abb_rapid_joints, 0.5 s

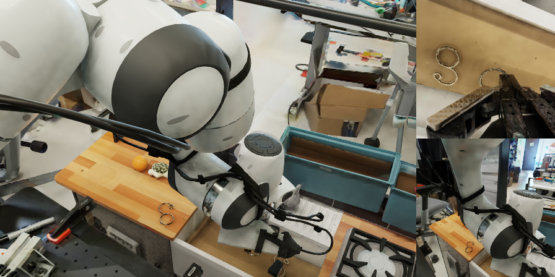R joints -17 62 5 -105 -6 169 -34, 572 -103 87, 4 4 -100, -43 90 2, 6. Camera 80 -349 882, 61 45 -65, 60 -80 0
MoveAbsJ [-17.0,61.9,4.8,-104.8,-6.4,169.4,-34.1], vmax, fine, tool0;
g_MoveTo 5.8;

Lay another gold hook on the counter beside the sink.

MoveAbsJ [-13.1,49.7,6.2,-121.9,-6.3,176.1,-31.8], vmax, fine, tool0;
g_MoveTo 0.2;
